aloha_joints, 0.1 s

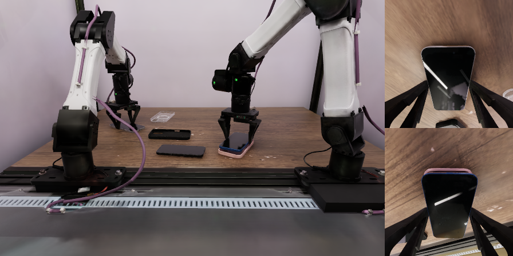R joints 42 102 62 -50 -1 70, 222 -103 35, -1 0 -100, -48 -88 0, 71. L joints 3 129 96 -56 1 -54, 428 324 16, 3 0 -100, 84 -55 2, 71. Camera -477 36 303, 95 1 -32, 1 -100 0
[0.049, 2.250, 1.676, -0.973, 0.025, -0.939, 0.81, 0.732, 1.782, 1.074, -0.866, -0.011, 1.229, 0.81]

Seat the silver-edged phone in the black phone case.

[0.049, 2.250, 1.676, -0.973, 0.025, -0.939, 0.68, 0.718, 1.792, 1.064, -0.834, -0.031, 1.211, 0.68]
